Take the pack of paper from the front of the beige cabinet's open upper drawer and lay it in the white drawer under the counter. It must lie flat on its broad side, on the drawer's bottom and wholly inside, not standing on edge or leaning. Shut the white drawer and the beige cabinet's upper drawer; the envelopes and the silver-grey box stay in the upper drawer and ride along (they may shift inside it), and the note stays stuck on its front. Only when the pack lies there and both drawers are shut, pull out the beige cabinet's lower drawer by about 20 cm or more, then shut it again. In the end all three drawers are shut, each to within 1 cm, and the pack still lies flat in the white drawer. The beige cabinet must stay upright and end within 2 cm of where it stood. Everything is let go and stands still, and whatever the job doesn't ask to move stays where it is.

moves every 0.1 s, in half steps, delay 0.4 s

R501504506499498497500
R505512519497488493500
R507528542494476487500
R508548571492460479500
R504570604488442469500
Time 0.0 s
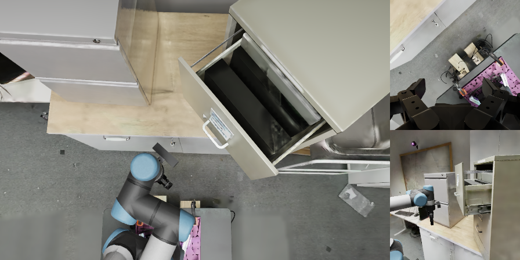C578 R465780266499600499574500433085

R492594634486426458500
R471618661484412450500
R439642681483400440500
R401666690483390433500
R408634648488412448500
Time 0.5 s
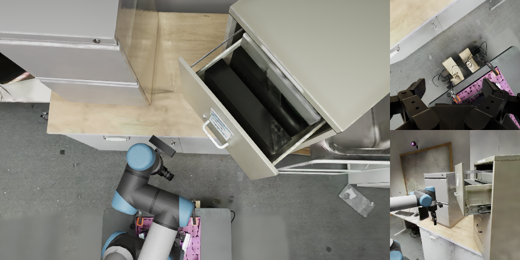C578 R466785273507600497583492444085

R375650641488408443500
R341664627490406440500
R366634596493426451500
R332654584494418445500
R304668562496412439500
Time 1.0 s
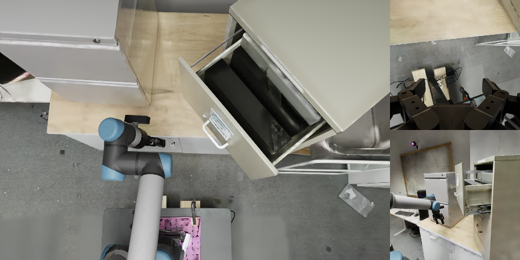C578 R458805299537593500593463490085

R338636541497430451500
R311650520499424445500
R299658491501422442500
R338626484501438453500
R329634460504436448500
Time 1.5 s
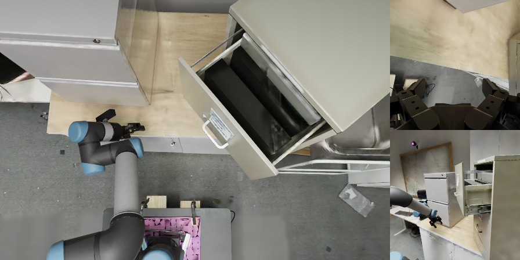C578 R435827314558580517574440529085

R333632439506436449500
R336632422508438449500
R350624412509440451500
R376604411509450459500
R410578428507462469500
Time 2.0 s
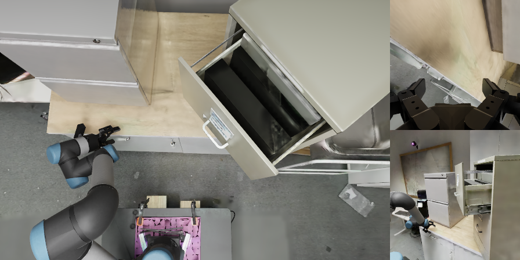C578 R411846315566564539544425549085

R444550449505476480500
R468530468503486488500
R486516482503494492500
R494510491
R499506494
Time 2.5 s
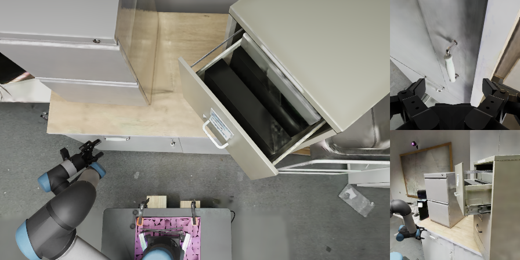C578 R388864303564545562508416554085

R500504496
R499504497
hold
hold
hold
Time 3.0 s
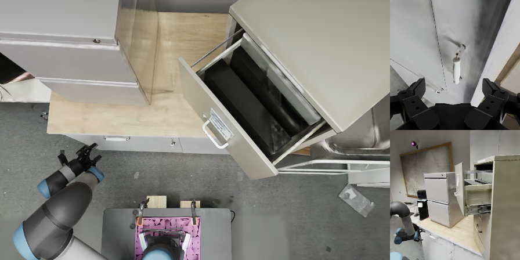C578 R385866301563542565502415552085

hold
hold
hold
R509502508499500502460
R517506518499500502460
